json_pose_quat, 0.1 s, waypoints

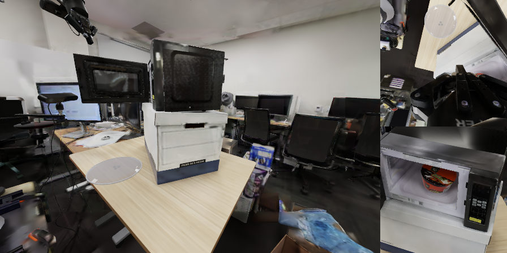R 401 175 611, 14 -35 -93, 94 33 1, 0. Camera 127 -601 388, 80 55 -24, 58 -82 5
{"arm": {"position": [0.401, 0.175, 0.611], "rotation": [0.161, 0.568, 0.800, -0.108], "gripper": 0.000}}

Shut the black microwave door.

{"arm": {"position": [0.428, 0.225, 0.619], "rotation": [0.195, 0.505, 0.834, -0.105]}}
